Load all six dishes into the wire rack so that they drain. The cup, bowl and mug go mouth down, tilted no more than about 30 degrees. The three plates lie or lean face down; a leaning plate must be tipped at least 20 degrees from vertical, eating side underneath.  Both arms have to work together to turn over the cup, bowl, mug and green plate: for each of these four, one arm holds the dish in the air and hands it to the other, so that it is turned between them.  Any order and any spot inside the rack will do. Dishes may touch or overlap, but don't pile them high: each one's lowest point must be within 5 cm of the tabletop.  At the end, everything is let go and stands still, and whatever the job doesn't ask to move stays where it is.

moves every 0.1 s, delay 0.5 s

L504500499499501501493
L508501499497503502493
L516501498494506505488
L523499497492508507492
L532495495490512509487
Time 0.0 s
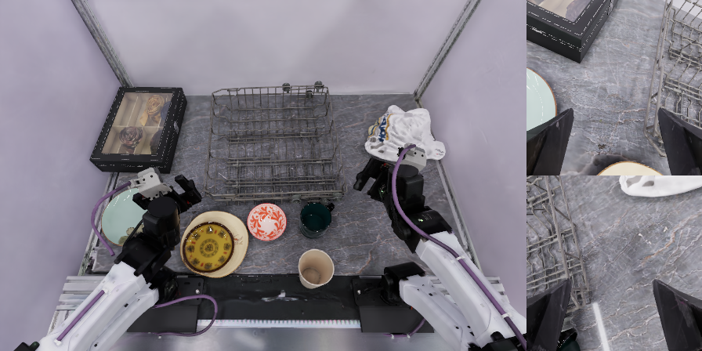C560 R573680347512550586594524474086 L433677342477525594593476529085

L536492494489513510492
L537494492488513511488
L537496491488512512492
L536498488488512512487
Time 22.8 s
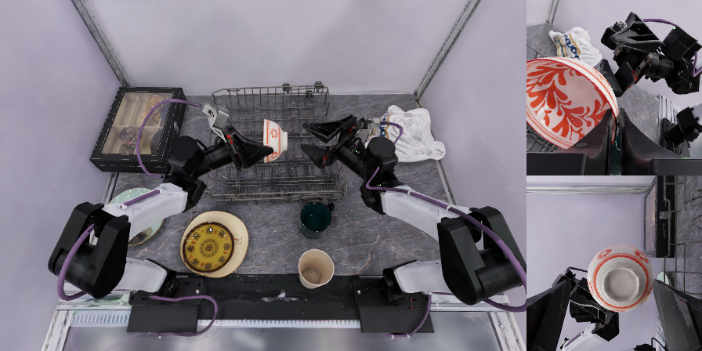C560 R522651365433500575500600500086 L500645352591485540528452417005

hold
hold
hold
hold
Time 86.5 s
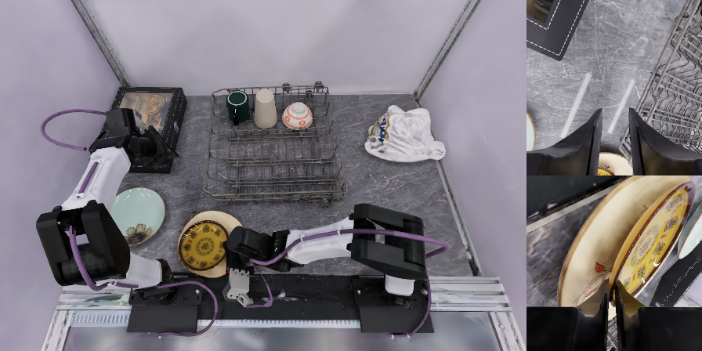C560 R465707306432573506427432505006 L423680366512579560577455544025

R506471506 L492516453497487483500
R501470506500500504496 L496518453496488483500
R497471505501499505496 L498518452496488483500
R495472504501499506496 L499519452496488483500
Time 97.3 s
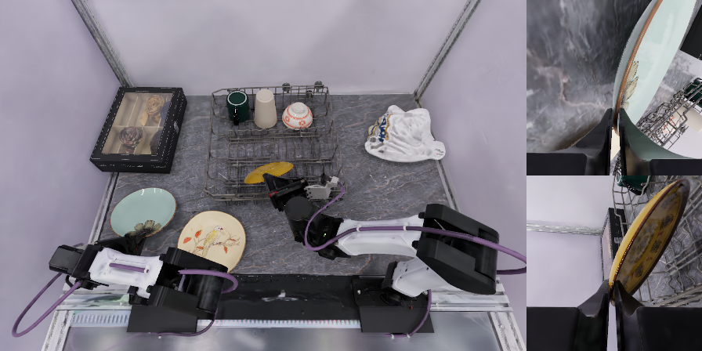C560 R499669345478515596520597490005 L405699313488577563489436576005

R514514494500508506497
R513513495499506504497
R511510496499505503497
R511509497499503502497
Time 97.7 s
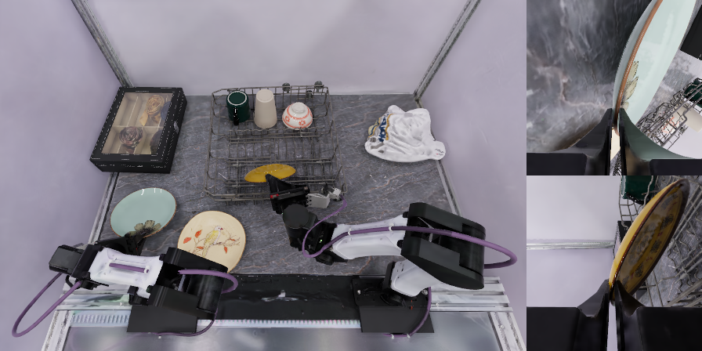C560 R500670344485511598508599490005 L405699313488577563488436576005

R510509497
R509509496
R509510496
R507508497
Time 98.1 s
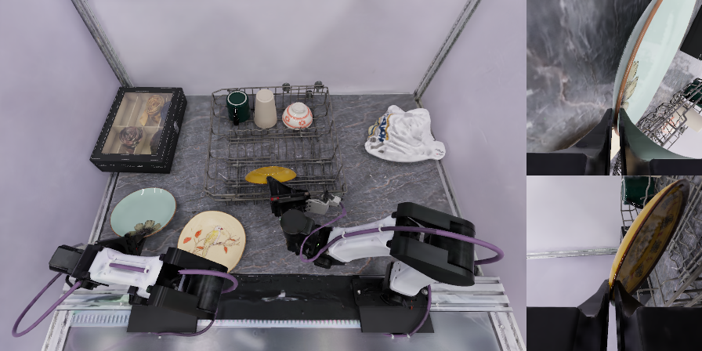C560 R501671344489511599502599490005 L405699313488577563488436576005

R504504498
R502501499
hold
hold
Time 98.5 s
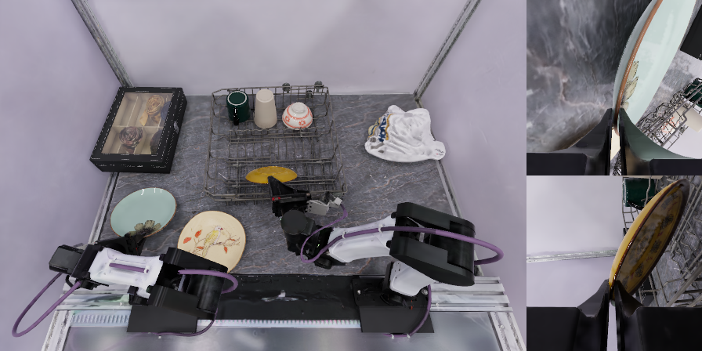C560 R502672344490511599501599489005 L405699313488577563488436576005

hold
hold
R499502500 L501495500500501501496
R499505500 L501490502500503502496
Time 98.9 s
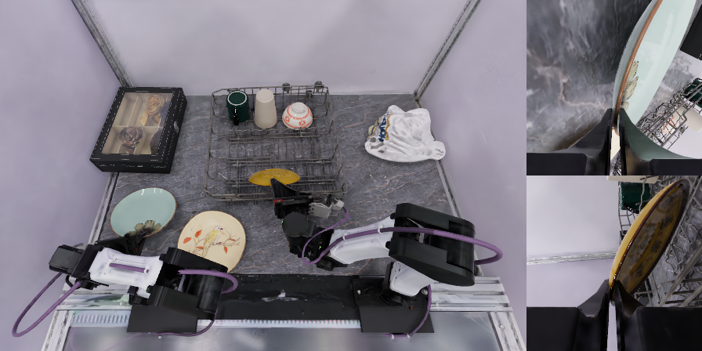C560 R504673343491511599501599489005 L405699313488577563488436576005

R499513500500500500514 L503476504501508505496
R500521500 L503462507503513508496
R500523500500500499510 L502449509505516512496
R500521500 L503444511506519514496
R499514500 L507452510505518512496
R499511499500500499505 L513455510505519511496
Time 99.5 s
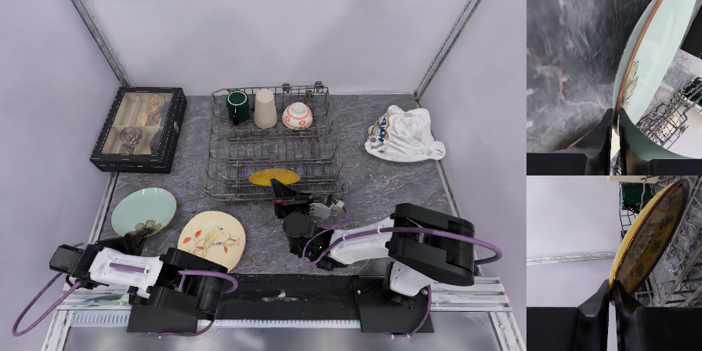C560 R503673343491511599500599489005 L406699313489577563489436576005

R500510499500500499506 L515455511506520511496
R500510499500500498505 L512462508505517510496
R501512497499500497505 L514459511507518511496
R501512496499500497500 L515459512507520512496
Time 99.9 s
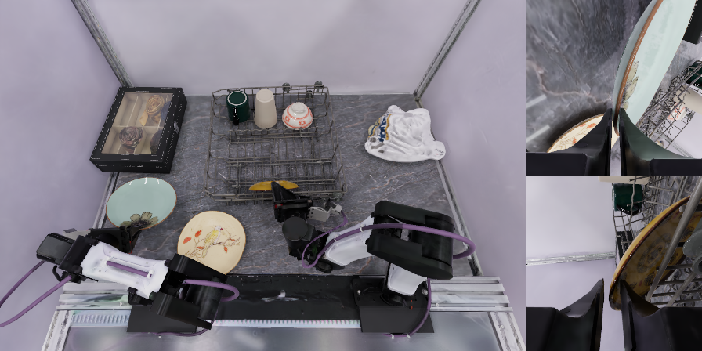C560 R504680343492511599500599489016 L406687316490574567505433574005

R502511489499499496500 L520457514507524514496
R503512485499499496500 L522455516509525515496
R505510479499497493500 L524459516509525515496
R508507477499496491500 L524463515509524515496
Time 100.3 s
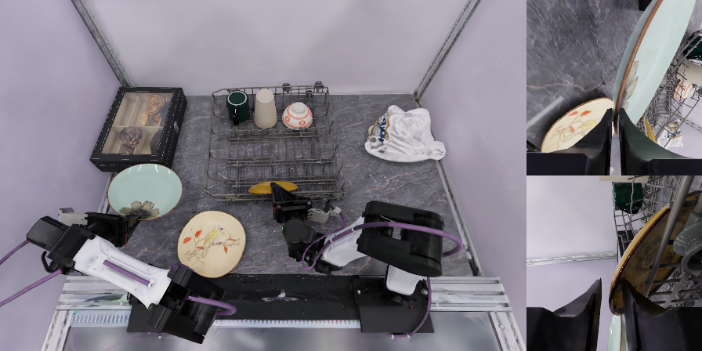C560 R503681343491510599498599490022 L410675319496570572526431568005

R512503479499492488500 L524466514508524515496
R514501481498488483500 L522468514508523516496
R514501486499484478500 L520470514507522517496
R511503487499480474500 L518473514507521519496
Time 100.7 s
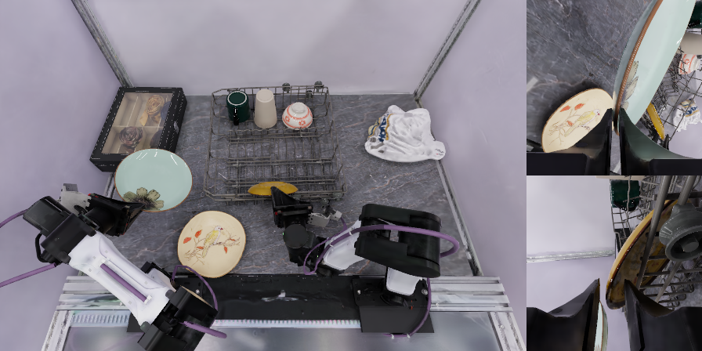C560 R503683338490510599501599490025 L417664323506565576550432554005

R509506488499478471500 L515475514507520521496
R509508489500477469500 L513476515508518522496
R507507490502476468500 L512477515509518523496
R506508490503475467500 L512477515509517523496
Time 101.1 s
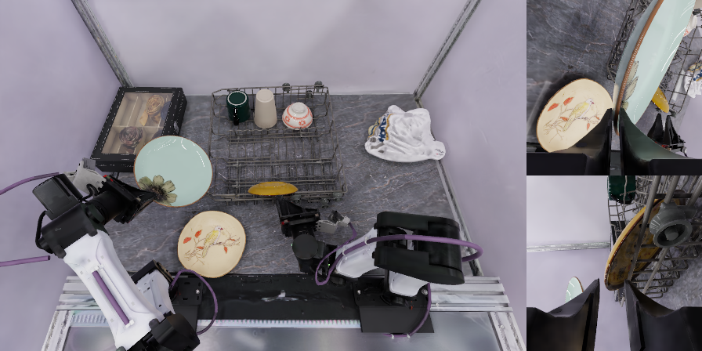C560 R508680332483511598507599490025 L429656326524561575567434532005

R505508491504474466500 L511478516510517523496
R504506490505474465500 L512478515510517522496
R503503491506474466500 L512478514510517522496
R500497492507474467500 L513478513510517522496
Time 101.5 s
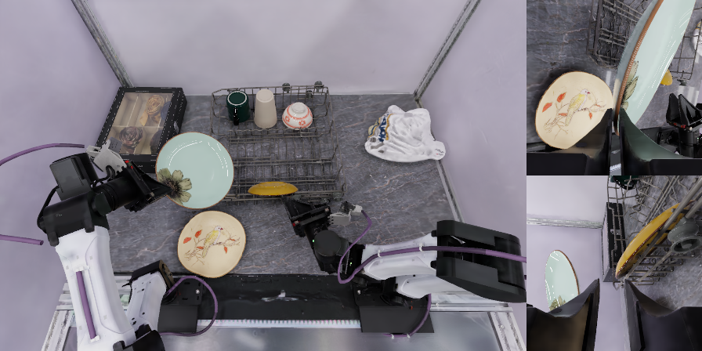C560 R512675330468512594523597495025 L439652328537564567581442511005

R498488495509474469500 L514479513510517522496
R498483496510473470500 L515479513511517521496
R499481497510473471500 L516478514512517521496
R500480497510473471500 L517477516514516521496
